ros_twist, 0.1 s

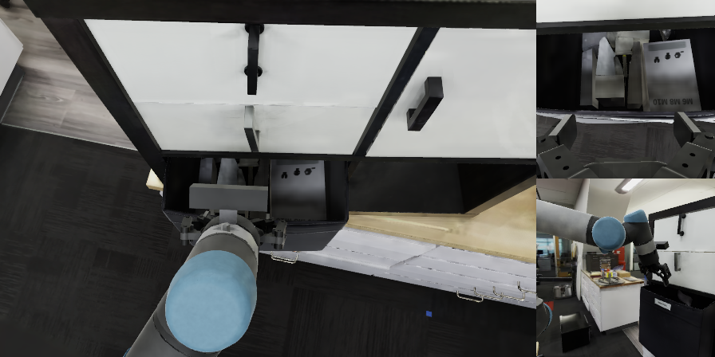R 549 -47 429, 48 7 -88, 13 -99 -1, 85. Camera 402 -115 1051, 34 5 -94, 17 -99 1

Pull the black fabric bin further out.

twist: {linear: {x: 0.030, y: 0.019, z: -0.032}, angular: {x: -0.01, y: 0.09, z: -0.04}}
gripper: {position: 0.085}
